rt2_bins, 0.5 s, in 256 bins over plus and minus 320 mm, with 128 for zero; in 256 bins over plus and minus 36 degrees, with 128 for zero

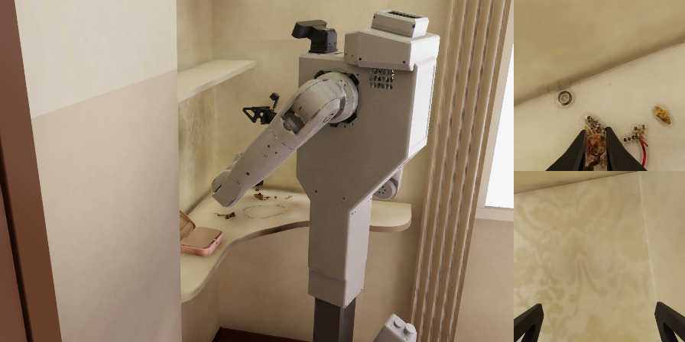R 537 -172 420, 94 21 26, 27 -94 -20, 90. L 525 -231 67, 12 -72 -69, -99 -4 -13, 16. Camera -704 1462 891, 56 -76 -34, -81 -59 0

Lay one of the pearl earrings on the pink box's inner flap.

0 128 128 128 128 128 128 2 120 169 132 129 128 187 226
